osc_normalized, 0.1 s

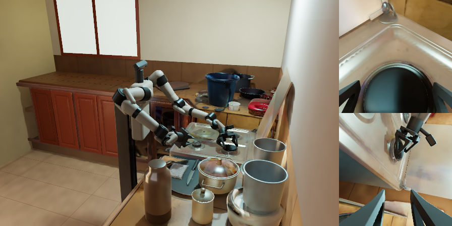R 453 -313 150, 60 69 -42, 40 20 90, 32. L 683 -103 32, 48 -71 -51, -83 -56 0, 89. Base. Camera 652 -1643 807, -23 91 -34, 97 24 0

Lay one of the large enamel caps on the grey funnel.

[0.000, 0.000, 0.000, 0.000, 0.000, 0.000, 0.29, -0.031, 0.012, 0.144, -0.011, -0.003, -0.004, -0.98, 0.000, 0.000, 0.000]
